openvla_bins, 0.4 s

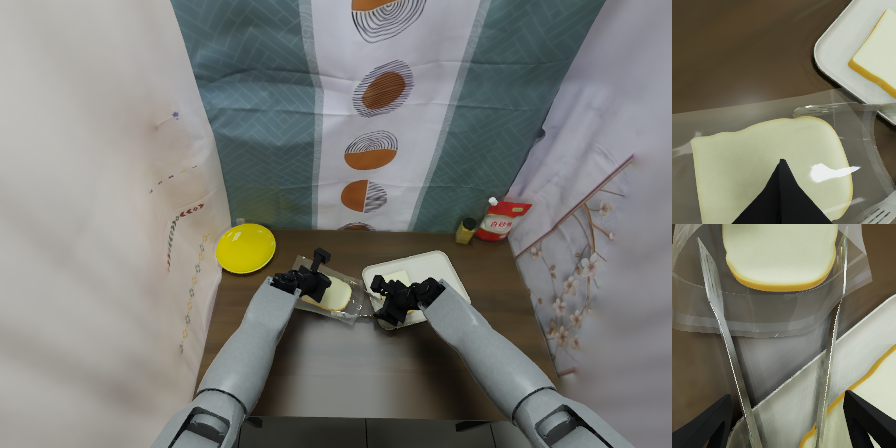R 133 242 997, -54 30 79, 39 -74 55, 69. L -29 174 1012, 51 6 86, 77 41 -48, 0. Base. Camera 1003, 1 -59 -81

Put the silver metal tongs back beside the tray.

140 131 122 129 128 127 174 128 128 128 128 128 128 0 128 128 128
